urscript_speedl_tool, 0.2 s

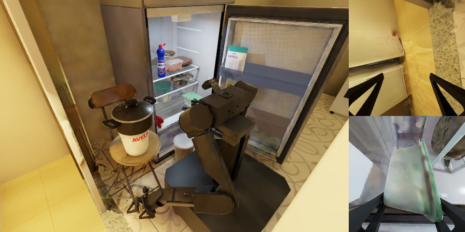R 176 785 1337, 6 1 100, 0 -100 1, 84. L -201 926 462, -82 50 -27, 48 86 16, 99. Camera 1224, 0 56 83, 100 0 0

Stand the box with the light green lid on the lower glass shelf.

speedl(in_tool([0.055, 0.019, 0.117, 0.12, 0.18, 0.01]), a=5) # right
rq_move(146) # right
speedl(in_tool([0.000, 0.000, 0.000, 0.00, 0.00, 0.00]), a=5) # left
rq_move(1) # left
